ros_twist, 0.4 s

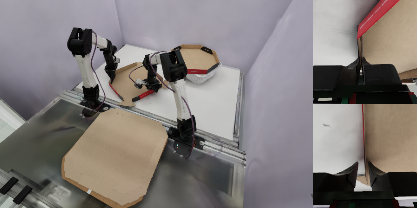R 265 0 17, -16 5 -99, 49 87 -4, 30. L 258 345 21, -1 -3 -100, 28 -96 3, 6. Camera -439 -318 735, 61 26 -74, 40 -92 0

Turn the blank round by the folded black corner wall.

right_twist: {linear: {x: -0.005, y: 0.001, z: 0.104}, angular: {x: -0.01, y: -0.02, z: 0.00}}
right_gripper: {position: 0.050}
left_twist: {linear: {x: -0.003, y: -0.002, z: 0.026}, angular: {x: -0.01, y: 0.00, z: -0.04}}
left_gripper: {position: 0.000}
